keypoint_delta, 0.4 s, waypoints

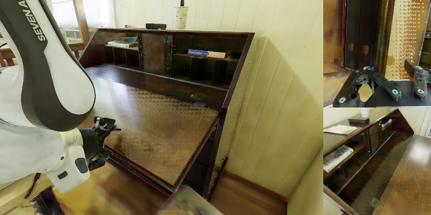R -147 330 389, 32 56 76, 22 -83 52, 71. Camera 285, 0 47 88, 100 -1 0

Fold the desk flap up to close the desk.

R506412509502492510500496501
